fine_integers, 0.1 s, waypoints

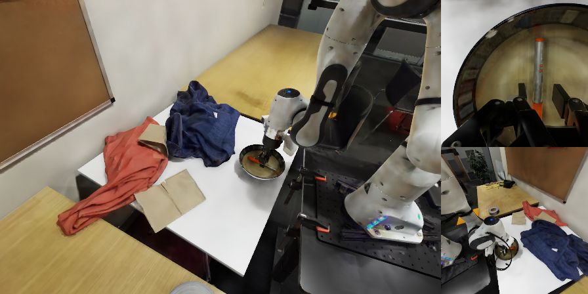R 350 -174 42, 1 -1 -100, 31 95 -1, 36. Camera 408 506 719, 15 -71 -69, -96 -28 8
35047,-17424,4219,4886,30940,-111,3589

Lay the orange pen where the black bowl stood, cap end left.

35123,-17490,3169,4744,31045,61,3673
